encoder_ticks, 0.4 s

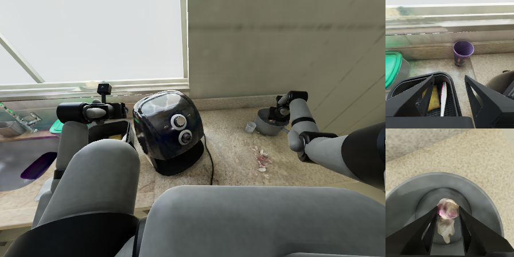R joints -32 16 16 -63 8 66 -7, 636 -431 53, 47 -15 -87, -29 -96 2, 42. L joints 8 38 38 -130 45 69 -5, 532 419 185, 82 6 -57, 7 -100 0, 65. Torso joints 709. Base. Camera 62 62 545, 70 0 -71, 1 -100 1
1680,2234,2234,1336,2140,2796,1963,42,2142,2478,2484,567,2560,2838,1990,65,709,0,0,2048

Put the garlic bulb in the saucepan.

1662,2228,2220,1407,2133,2747,1953,35,2142,2478,2484,567,2560,2838,1990,66,709,0,0,2048
